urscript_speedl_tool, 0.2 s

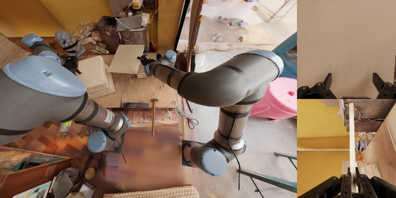R -120 558 605, -85 0 53, 0 100 -1, 12. L -589 561 435, 0 100 1, 28 1 -96, 88. Camera 765, -7 92 39, 100 7 0

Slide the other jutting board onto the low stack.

speedl(in_tool([0.002, 0.000, -0.024, 0.00, 0.21, 0.00]), a=5) # right
rq_move(254) # right
speedl(in_tool([0.044, -0.009, -0.004, 0.00, 0.00, 0.00]), a=5) # left
rq_move(0) # left
